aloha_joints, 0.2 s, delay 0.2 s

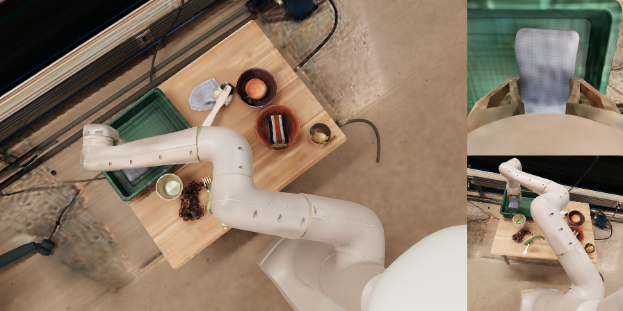R joints 43 67 15 32 -13 86 -126, 722 301 114, -7 0 -100, 1 100 0, 77. Camera 398 120 1348, 9 -8 -99, -63 -78 1
[0.754, 1.178, 0.265, 0.555, -0.225, 1.509, -2.193, 0.47]

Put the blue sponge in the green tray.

[0.745, 1.241, 0.278, 0.572, -0.247, 1.433, -2.192, 0.23]
